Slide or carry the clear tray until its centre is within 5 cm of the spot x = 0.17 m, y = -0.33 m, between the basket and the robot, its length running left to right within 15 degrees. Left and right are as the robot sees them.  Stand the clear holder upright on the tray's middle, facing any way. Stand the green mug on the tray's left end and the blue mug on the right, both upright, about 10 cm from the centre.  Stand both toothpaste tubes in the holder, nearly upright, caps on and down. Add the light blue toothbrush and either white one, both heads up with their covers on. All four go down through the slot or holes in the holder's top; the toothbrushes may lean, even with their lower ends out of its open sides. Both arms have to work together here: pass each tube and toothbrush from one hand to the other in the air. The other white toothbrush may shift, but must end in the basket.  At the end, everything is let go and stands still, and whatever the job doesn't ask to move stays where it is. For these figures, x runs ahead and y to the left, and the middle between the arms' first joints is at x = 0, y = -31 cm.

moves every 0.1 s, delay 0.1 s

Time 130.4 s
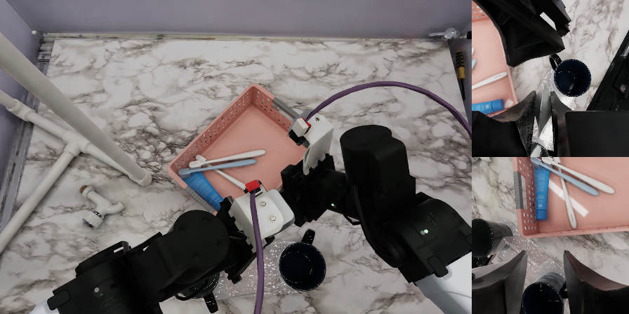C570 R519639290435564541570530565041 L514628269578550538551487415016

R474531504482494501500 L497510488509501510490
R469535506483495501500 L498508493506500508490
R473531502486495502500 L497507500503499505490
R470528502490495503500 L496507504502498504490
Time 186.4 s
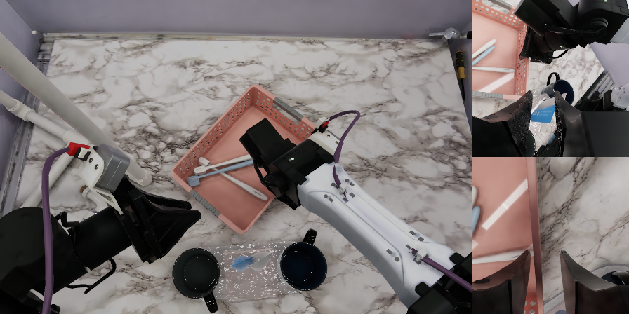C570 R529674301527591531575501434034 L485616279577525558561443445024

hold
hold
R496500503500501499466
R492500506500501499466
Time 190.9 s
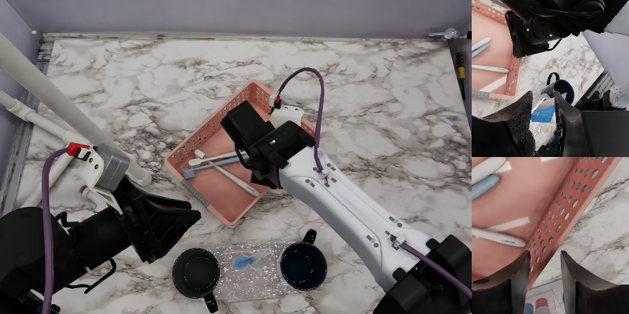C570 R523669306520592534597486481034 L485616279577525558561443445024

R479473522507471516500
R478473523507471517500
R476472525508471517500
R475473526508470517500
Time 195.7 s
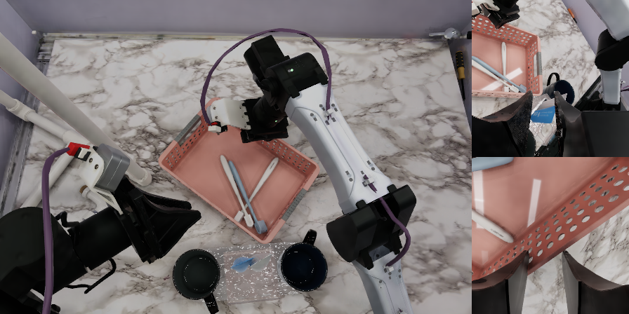C570 R516670332468595502478491597037 L485616279577525558561443445024

R499501499498500503500
R499501499498500504500
R499501499498500504500
R497501502498508506509
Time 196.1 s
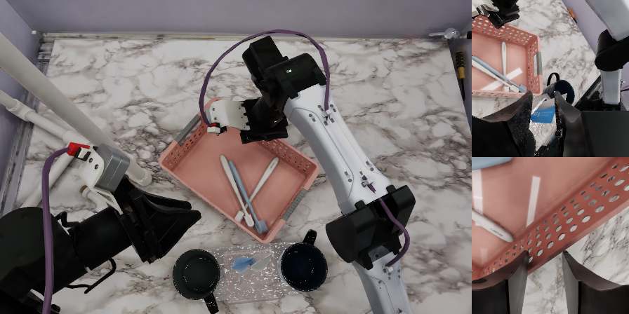C570 R516670332469595502478490597037 L485616279577525558561443445024

R495500505498516509509
R495500505497521510507
R490489506499525514500
R488484506500526516500
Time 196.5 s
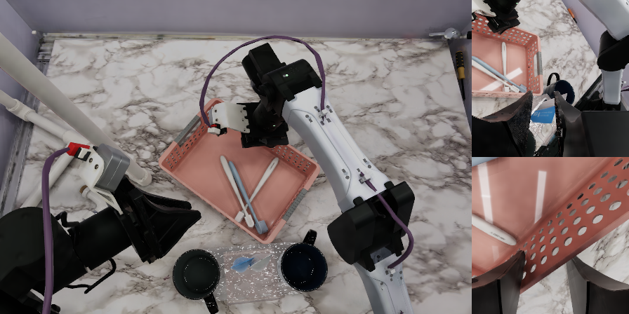C570 R518676331473596502487494599046 L485616279577525558561443445024

R487477506501526517500
R486471508503527519500
R485468510504527519500
R484466512505527520500
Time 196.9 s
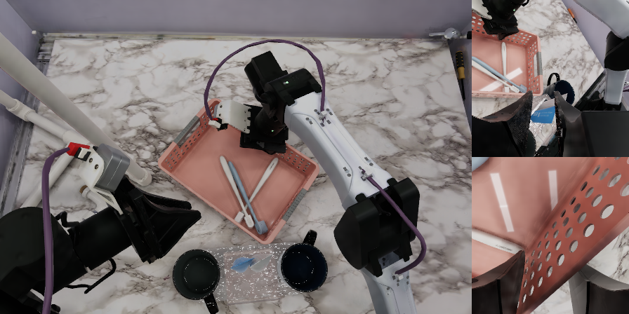C570 R520680329473596504510498600046 L485616279577525558561443445024

R483464514506526520500
R483463516507527520500
R483461518509527520500
R484459520510527520500
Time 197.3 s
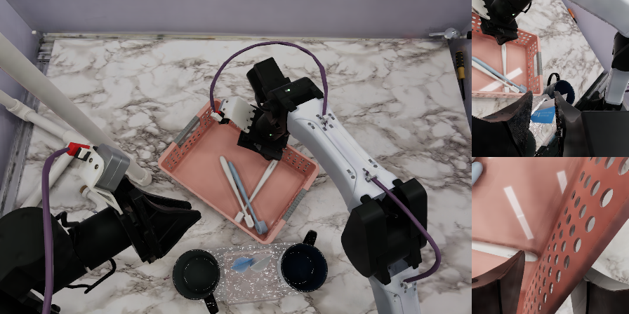C570 R520682326472596507531502595046 L485616279577525558561443445024

R484458522511526520500
R484457523511524519500
R485458522510522518500
R485459521511516517500
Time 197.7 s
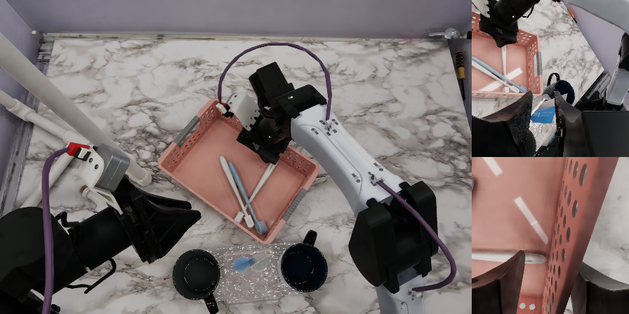C570 R520683326473595514551502586046 L485616279577525558561443445024

R486459521511511516500
R485458521511507516500
R484457522512505516500
R484457522512504516500
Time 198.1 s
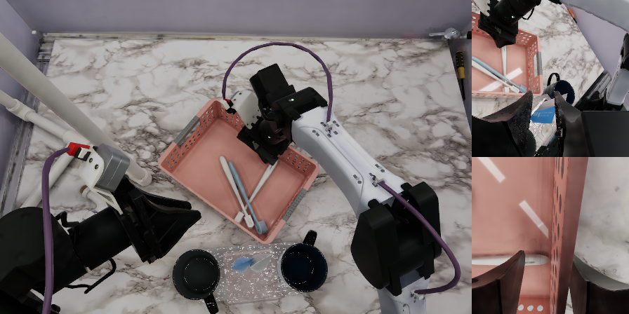C570 R520683325474595516558503581046 L485616279577525558561443445024

R484457522512504516500
R486460520511503515500
R487468516509501513500
R489481510505500509500
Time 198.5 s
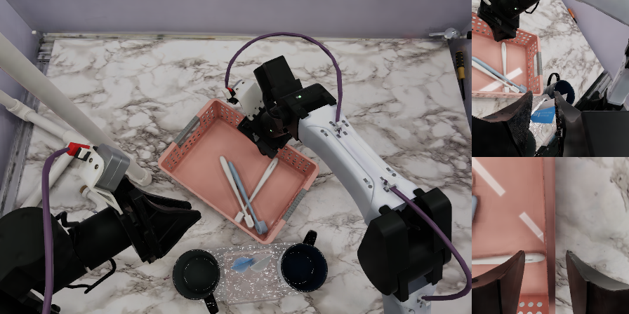C570 R519676329468592524561501579046 L485616279577525558561443445024

R491495504502499505500
R494504500
R497506499
R499507499
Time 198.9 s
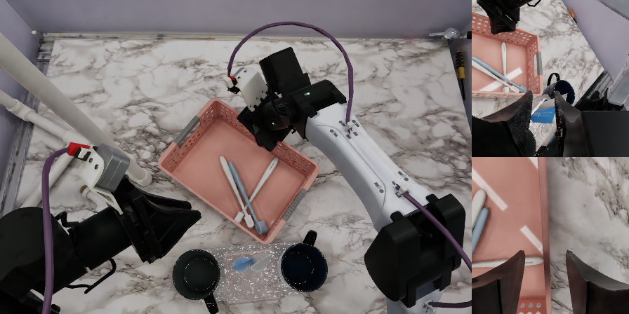C570 R517671332462588528562501579046 L485616279577525558561443445024

R500507498
R500507498
R500507498
R501506499
R502506499
R502506499
R502506499
R502506499
R502506500499499498460
R502506500499499498460
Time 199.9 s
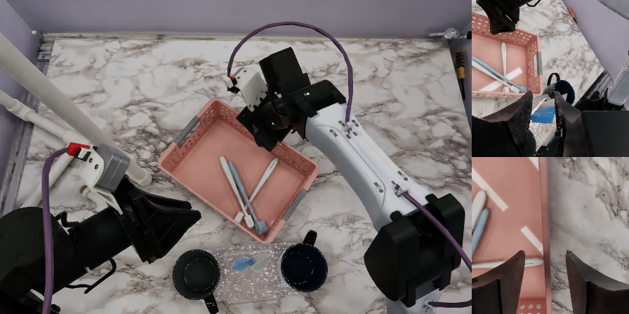C570 R516671332462588528562502579040 L485616279577525558561443445024

R502505500500499498467
R502503499499499499494
R502504500499499498494
R502505500499499498494
R502505500
R504506501498500498494
R507506508498503498494
R509506513499506498494
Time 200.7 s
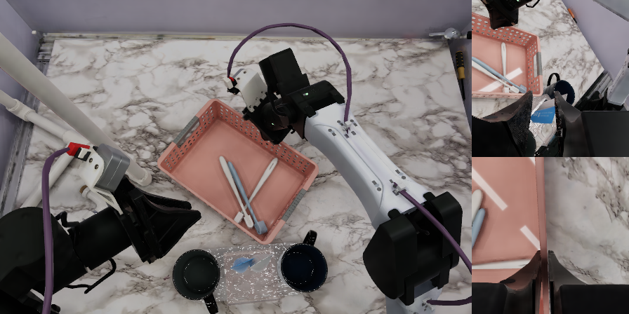C570 R516672332462588528561502579007 L485616279577525558561443445024

R513505516499512498494
R518505518500519498495
R522505516500525498495
R526505515501529497495
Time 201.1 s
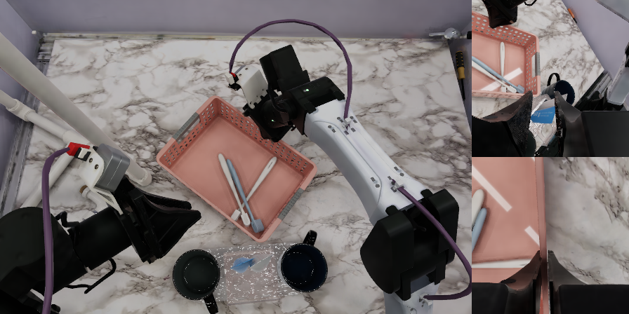C570 R517672333462588528565504576006 L485616279577525558561443445024

R528505510501531497495
R530505505500533497495
R531505498499534496495
R532506494498534495495
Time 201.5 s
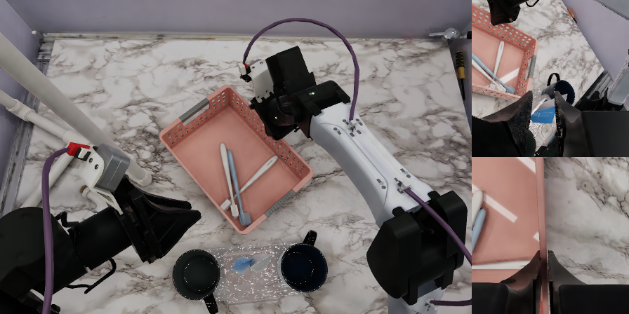C570 R520673335467587536579505561006 L485616279577525558561443445024

R532506489497534495495
R531506485497534495495
R529506481496534495495
R527506477495534495495
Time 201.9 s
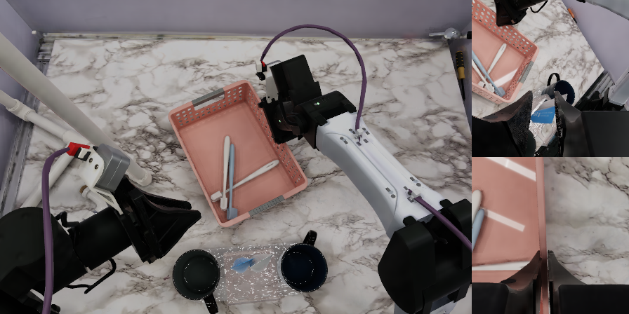C570 R524673333477587544592505539006 L485616279577525558561443445024

R524506474495533495495
R522506472494533496495
R520506470494533496495
R519507468494532496495
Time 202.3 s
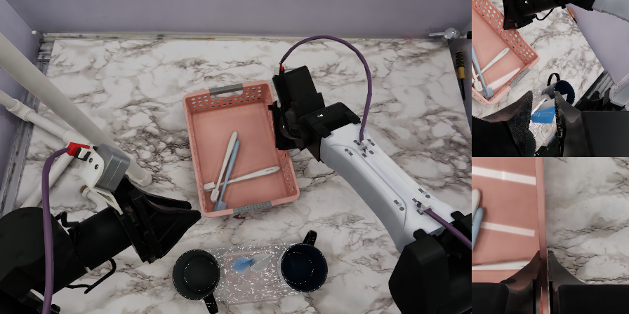C570 R527673329488587547599506514006 L485616279577525558561443445024

R519507467493532496495
R518507465493532495495
R516507464493532495495
R516507462492532495495
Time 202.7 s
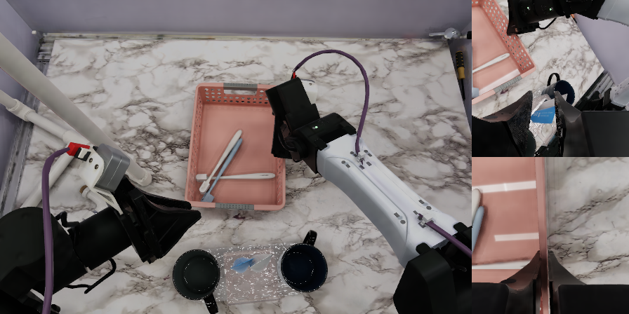C570 R528673324499588548599507490006 L485616279577525558561443445024

R516507461492532495495
R516507461492532495495
R515507461492531495495
R514507461492530495495
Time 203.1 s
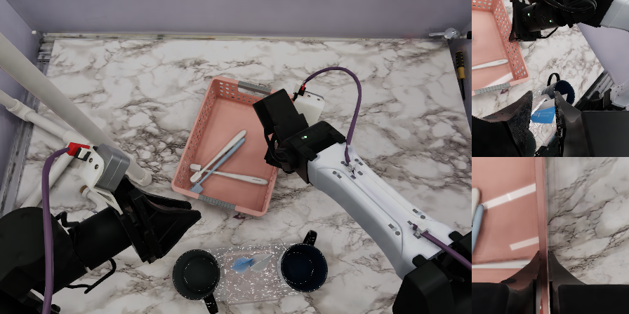C570 R526673318509588546594508466006 L485616279577525558561443445024

R514506467492523495495
R513506469492521495495
R511505470492519495495
R509505471492518495495
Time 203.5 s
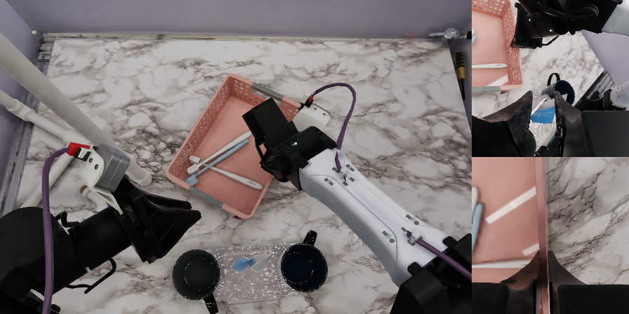C570 R525673314517589543585508449006 L485616279577525558561443445024

R509505474492514495495
R508505477493512496495
R507505479493512496495
R505505480493512496495
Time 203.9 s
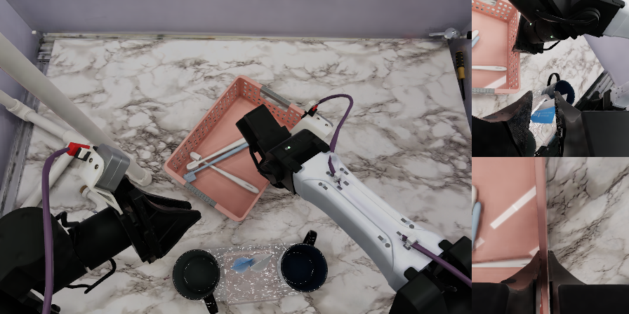C570 R525673310521590539579508439006 L485616279577525558561443445024

R504505480494512496495
R505505483494510495495
R507505485494507495495
R508505487494505495495
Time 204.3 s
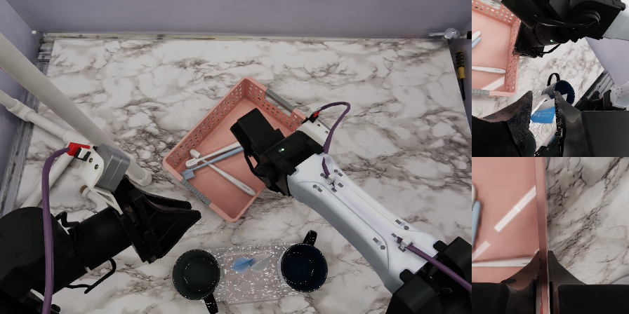C570 R523673308524590536574508433006 L485616279577525558561443445024

R509504488495504495495
R509504488495503495495
R509505489495503495495
R509504490495503495495
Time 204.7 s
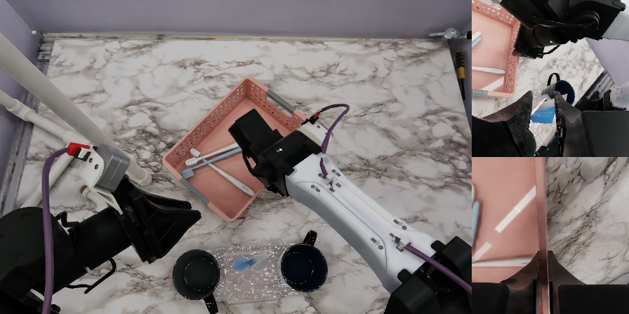C570 R523673307524590536573507432006 L485616279577525558561443445024

R509504490495502495495
R509504491495501496495
R509504492496500496495
R508504493496499497495
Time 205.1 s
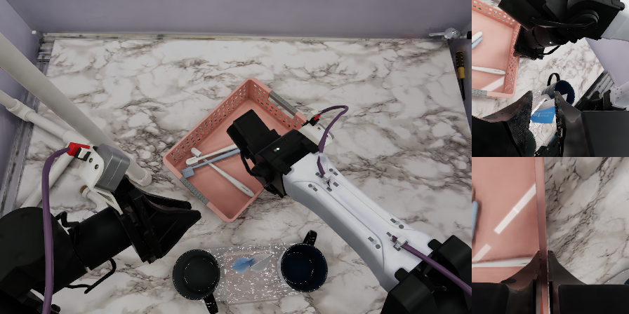C570 R523673306526590534571506430006 L485616279577525558561443445024

R506504493497499497495
R505504494497498497495
R505504494497498497495
R505504494497498497495
R505504494497499497495
R505504494497499497495
R505504495497499497495
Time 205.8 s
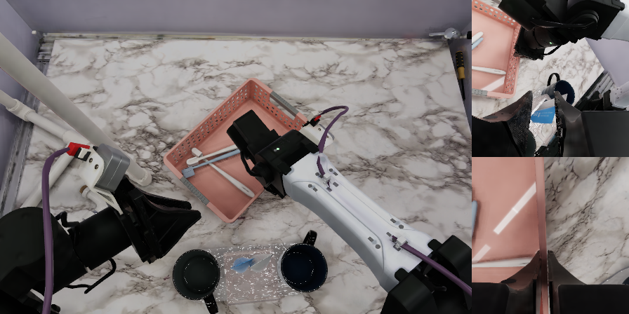C570 R523673306527590533571505430006 L485616279577525558561443445024

R505503495497498498495
R505504496497498498495
R504504495497498498495
R503504495498498498495
R503503495498498498495
R504503495498498498495
R504503496498498498495
R504503496498498498495
R503503496498498498495
R503503496498498498495
R503503495498498498495
R504503496498498498540
R503503496498498498540
R501502499499499499538
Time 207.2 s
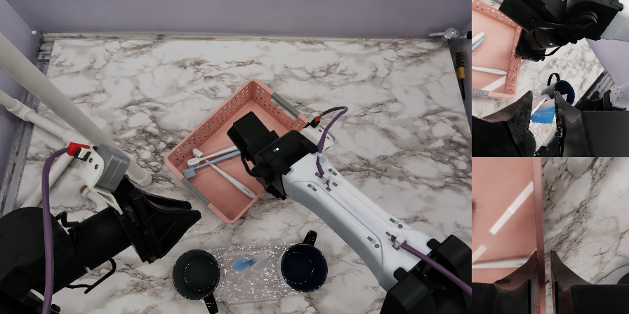C570 R526675303530591529571498430027 L485616279577525558561443445024

R490490512507500505508
R486484518510501508500
R486484518510501508500
R487484518510501508500
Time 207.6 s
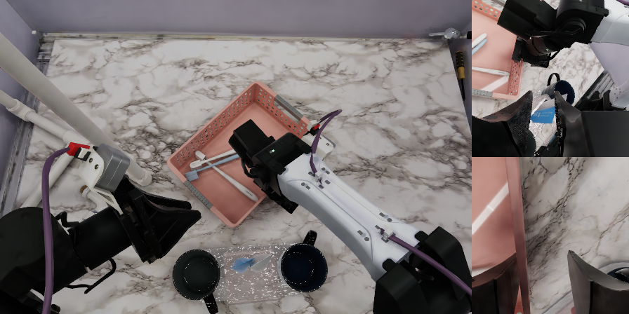C570 R528678299534591523572490431050 L485616279577525558561443445024

R487485517510501508500
R489485515508501507500
R492488510506501505500
R496492504502501502500
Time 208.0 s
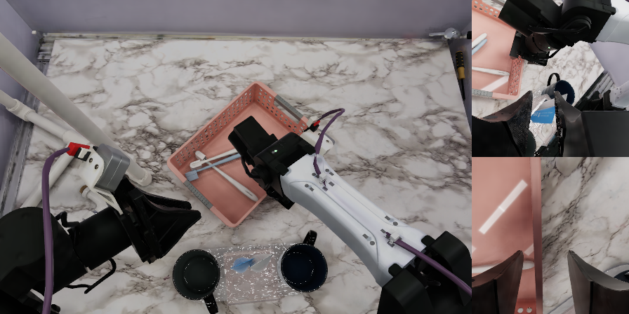C570 R526676303530591529572498431050 L485616279577525558561443445024

R501497498
R505488494497500498500
R507477491496500497500
R507466491496500497500
